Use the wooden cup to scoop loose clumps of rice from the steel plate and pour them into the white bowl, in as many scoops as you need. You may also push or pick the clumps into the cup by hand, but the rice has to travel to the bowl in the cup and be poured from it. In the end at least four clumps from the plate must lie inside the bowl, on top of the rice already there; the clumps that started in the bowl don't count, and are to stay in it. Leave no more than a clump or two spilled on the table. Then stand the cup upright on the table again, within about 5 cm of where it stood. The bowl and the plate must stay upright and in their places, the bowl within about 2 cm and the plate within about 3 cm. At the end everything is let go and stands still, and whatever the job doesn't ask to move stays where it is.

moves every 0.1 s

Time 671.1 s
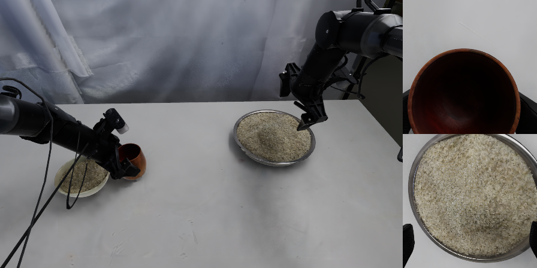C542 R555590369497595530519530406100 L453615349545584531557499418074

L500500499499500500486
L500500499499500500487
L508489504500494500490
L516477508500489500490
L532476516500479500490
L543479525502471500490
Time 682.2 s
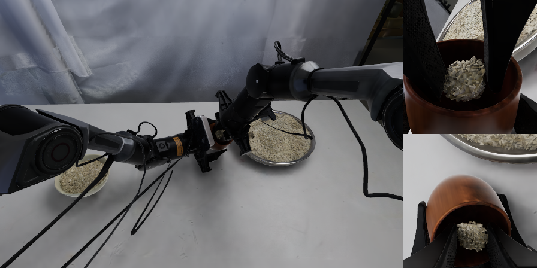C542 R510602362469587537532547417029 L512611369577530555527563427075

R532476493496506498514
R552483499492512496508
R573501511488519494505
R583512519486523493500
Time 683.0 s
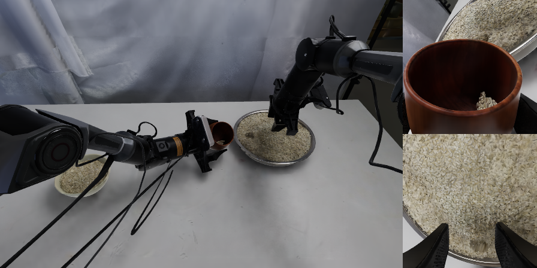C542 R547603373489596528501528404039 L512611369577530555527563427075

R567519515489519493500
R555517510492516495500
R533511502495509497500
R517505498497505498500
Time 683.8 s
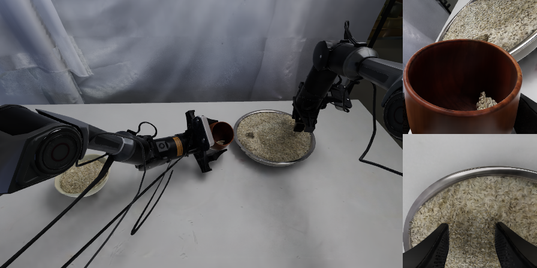C542 R566609378500598521483520404039 L512611369577530555527563427075

R503500496
R502500497
R501500498
hold
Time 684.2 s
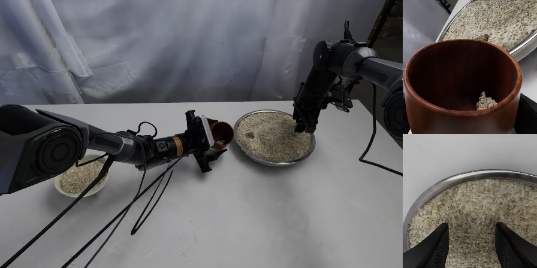C542 R567609378501598520483520403039 L512611369577530555527563427075

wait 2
R500509497498500500500
R499518496496500500500
R499522496496500500500
R499525498
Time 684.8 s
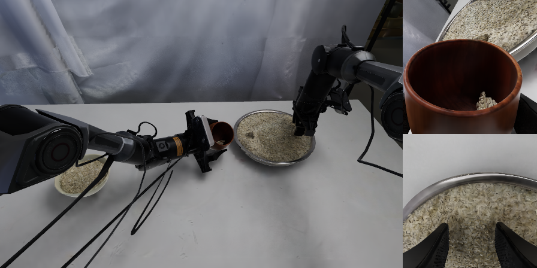C542 R567612377501599517483517403039 L512611369577530555527563427075

R494518499
R488511501
R491507503501499500494
R495506504501499500494
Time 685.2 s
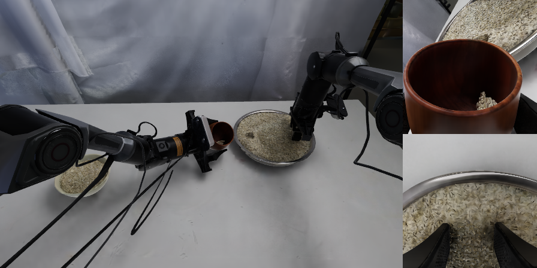C542 R566615376501599514482514403036 L512611369577530555527563427075

R499506504501499500477
R499506503501500500480
R497491503503499501490
R496476502504498501495
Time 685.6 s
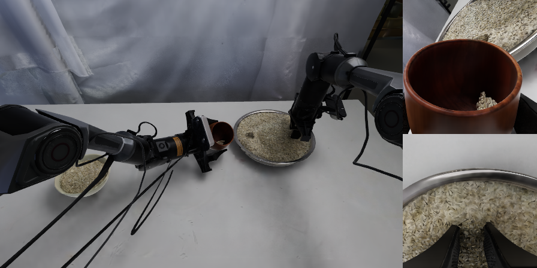C542 R565615376501599515482515403020 L512611369577530555527563427075

R481457497506491503495
R466443492508485504495
R446449484510479506505
R429462478511476508500
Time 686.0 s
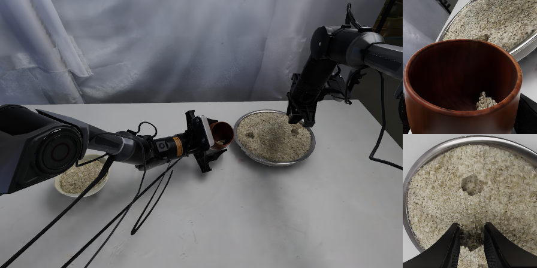C542 R556598373496597523496523403020 L512611369577530555527563427075

R420480474512475508500
R417491476513475508500
R417495477514476508500
R417495477514477509500
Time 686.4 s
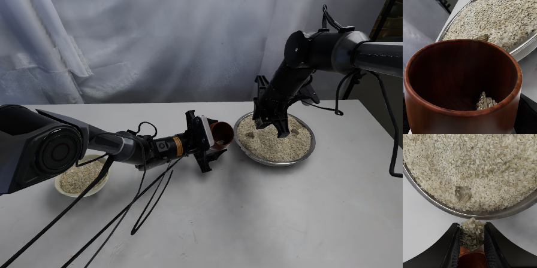C542 R531595363481593531521535408020 L512611369577530555527563427075

R429501486513481508500
R440508494511486507500
R460514503507492504500
R476518509504496503500
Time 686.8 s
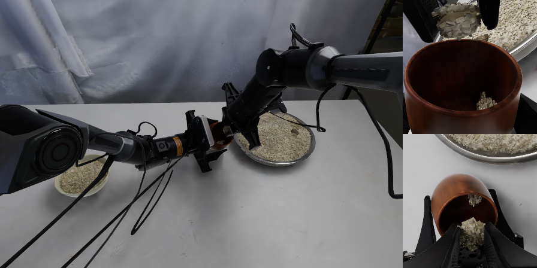C542 R514597359471589536532544416020 L512611369577530555527563427075

R485521511
R488520513
R490511511502500502500
R492503509503500502500
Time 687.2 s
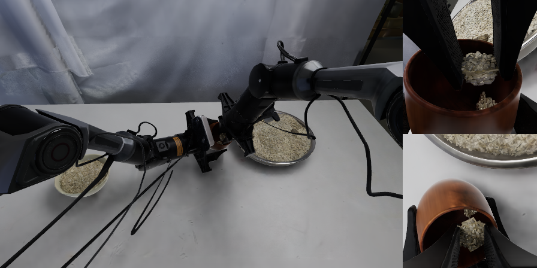C542 R512604361471589534533543416020 L512611369577530555527563427075

R493498507503500502500
R493497507503500502500
R493497506502500502500
R493497506502500502500
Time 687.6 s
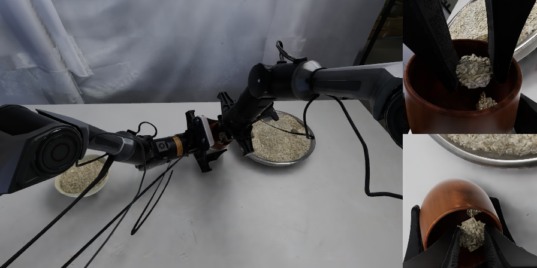C542 R511604362470589536533544417020 L512611369577530555527563427075

R495498504
R497500502
R498500501
hold
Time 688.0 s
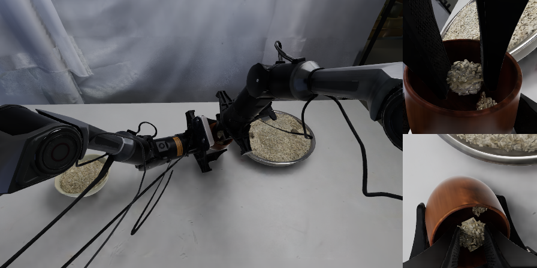C542 R510604363469588537532546417020 L512611369577530555527563427075

hold
hold
hold
R506487494500500500514
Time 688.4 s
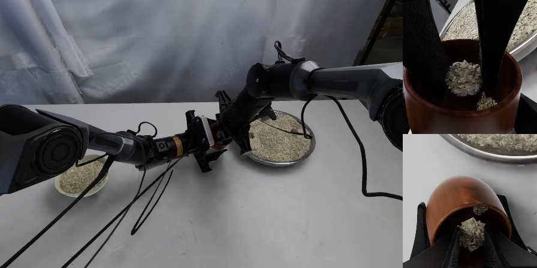C542 R510604363469588537532546417022 L512611369577530555527563427075

R511474488500500500512
R529477500503487491516
R546485513505474483509
R562502531506463474505
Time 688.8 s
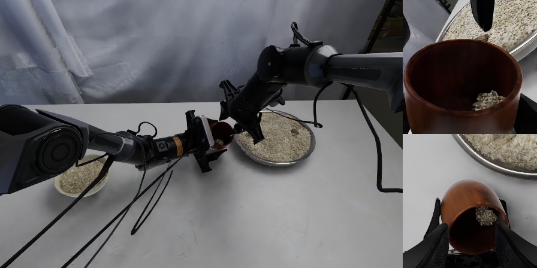C542 R516596365470588536549547426039 L512611369577530555527563427075

R569514540507458470500
R570522543507455468500
R569524543507454467500
R568523544508453467500
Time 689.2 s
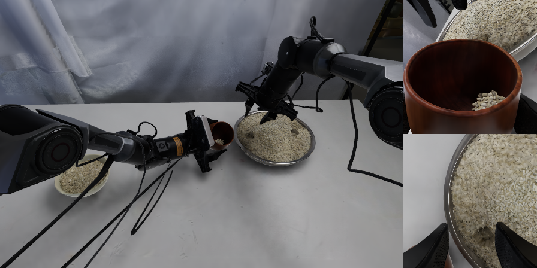C542 R536603380481593533589530466039 L512611369577530555527563427075

R568521544508454468500
R559519536507461472500
R550516528506469477500
R532510515503482485500
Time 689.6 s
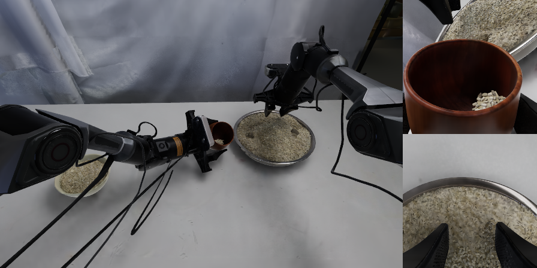C542 R552610392491593536599506509039 L512611369577530555527563427075

R518504506501491492500
R510500500500498496500
R507499499
R507499499
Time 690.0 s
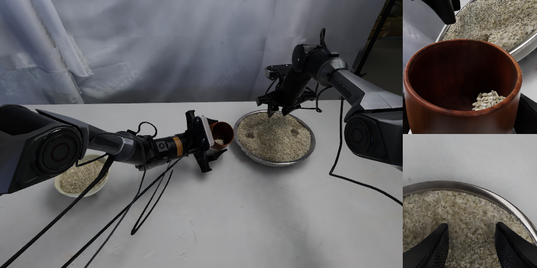C542 R554611393493593536599502514039 L512611369577530555527563427075

R507499499
R506499499
R505499499
R504499499
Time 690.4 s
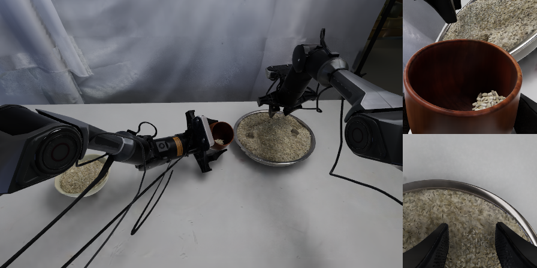C542 R555611392494593536599501514039 L512611369577530555527563427075

R502499499
hold
hold
hold
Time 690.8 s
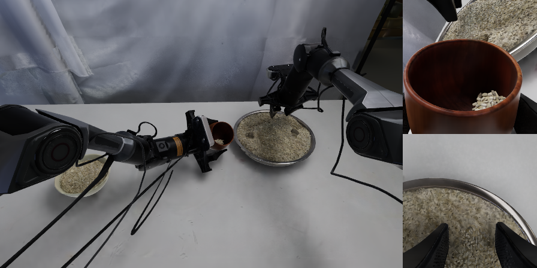C542 R556610392495593536599500514039 L512611369577530555527563427075

hold
R504509498499500500500
R508518495498500500500
R508521497
R505521500
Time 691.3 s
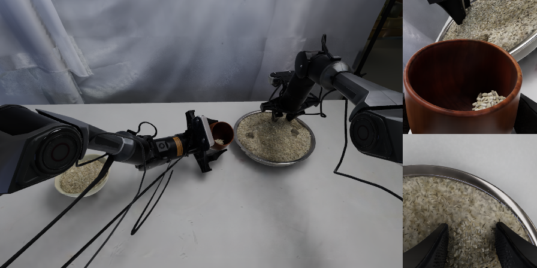C542 R558615390495594533599500513039 L512611369577530555527563427075

R501512502
R498506502
R497505495
R496504489
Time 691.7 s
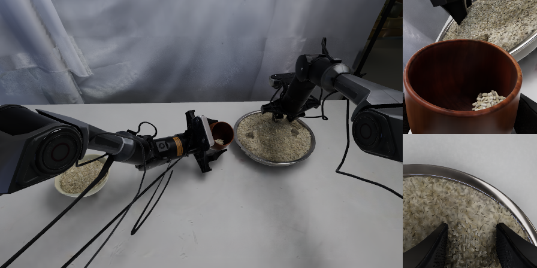C542 R558616390495594535599500513039 L512611369577530555527563427075

R497505490500499501494
R497505494500499501494
R496505498500499501477
R496505499499499500480
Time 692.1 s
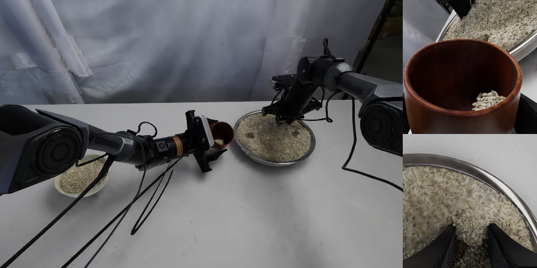C542 R559616388495593535599500513023 L512611369577530555527563427075

R495491498498501502489
R493476497498503503495
R480458488496516511495
R467444480495528519495
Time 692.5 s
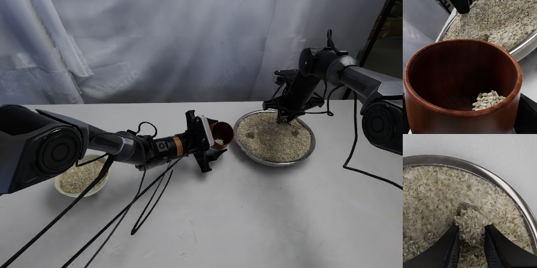C542 R558610386494594532600505503020 L512611369577530555527563427075

R451448470493538526505
R439457464493541529500
R431477457491543530500
R428491454491544530500
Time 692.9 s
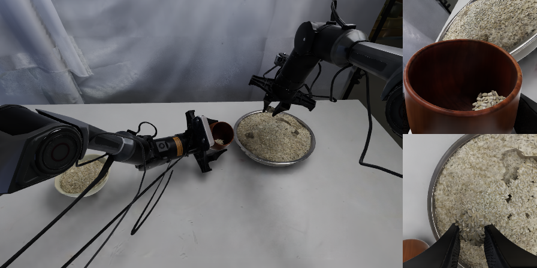C542 R543596377484594531589527464020 L512611369577530555527563427075

R427496456492544530500
R427495457493545530500
R435501468494538526500
R443507477495532522500
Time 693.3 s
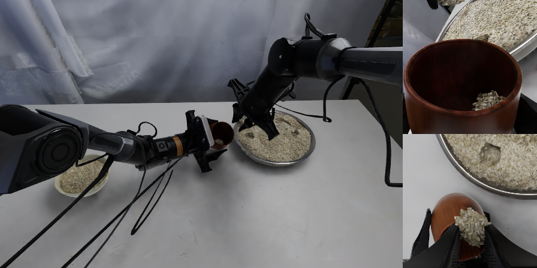C542 R521595362474590533551543425020 L512611369577530555527563427075

R461514492497519514500
R476517502499511508500
R486518509500504504500
R489521510
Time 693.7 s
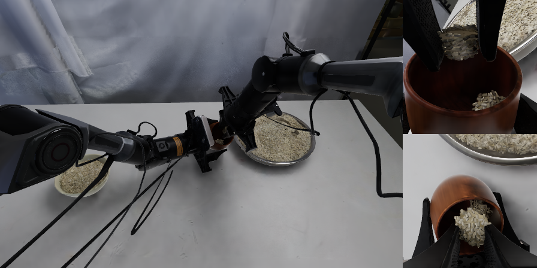C542 R512600361470588537533546418020 L512611369577530555527563427075

R490515506
R492507505
R493500504
R493498503
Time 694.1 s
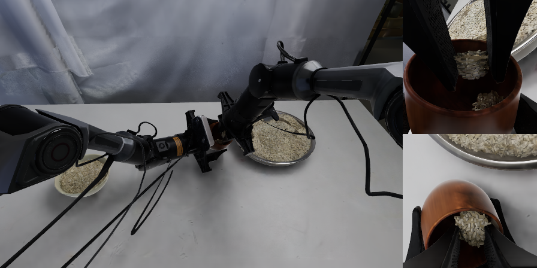C542 R512604362470589536533545417020 L512611369577530555527563427075

R494499503
R494499502
R495500502
R496500501
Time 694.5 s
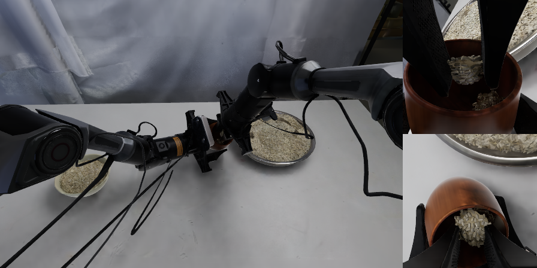C542 R510604363469588536532546417020 L512611369577530555527563427075

R498500500
hold
hold
hold
R505488495500500500514
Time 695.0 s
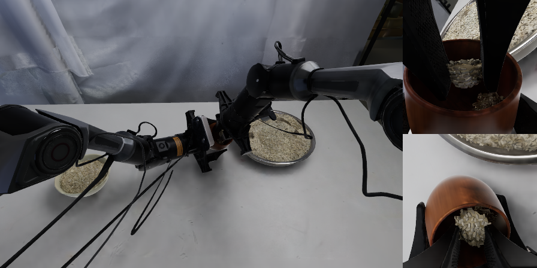C542 R510604363469588537532546417022 L512611369577530555527563427075

R510475489500500500512
R532476498500497493516
R551484508498493485509
R570501524497490477505
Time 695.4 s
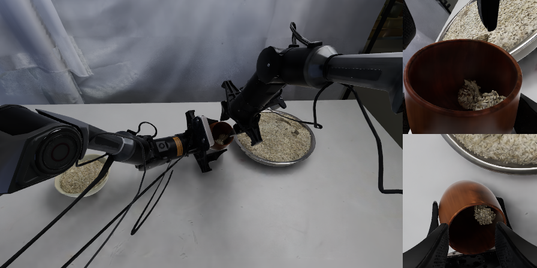C542 R514597362471588536536545419039 L512611369577530555527563427075

R580513535497488473500
R583521538496486471500
R583525538496486470500
R581523537497486470500
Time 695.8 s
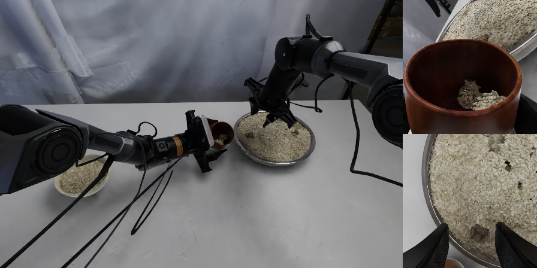C542 R541602378494594532561529426039 L512611369577530555527563427075

R580521537498487471500
R568518530499490476500
R556515522499492480500
R536509511499496487500
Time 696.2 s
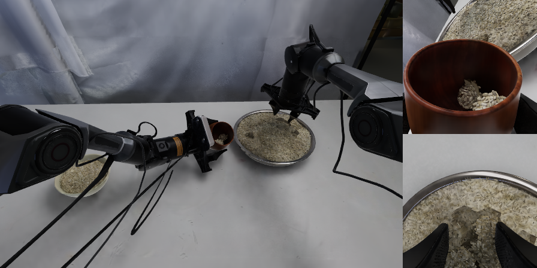C542 R559609388512594533575513435039 L512611369577530555527563427075

R520504503499498492500
R511500499499500496500
R508499498
R508499498
R508499498
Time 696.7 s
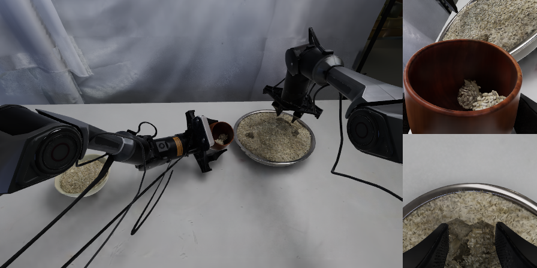C542 R561610389514593533576511436039 L512611369577530555527563427075

R507499498
R506499498
R504499499
R502499499
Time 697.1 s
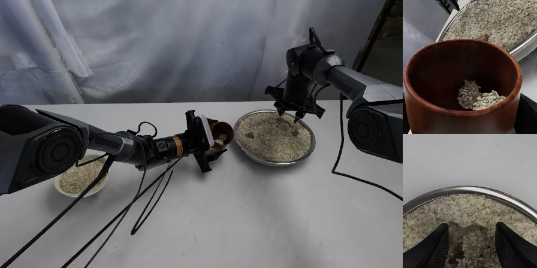C542 R563610388516593532576509436039 L512611369577530555527563427075

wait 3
R499509500499500500500
R498518500498500500500
R498522500497500500500
R498525500497500500500
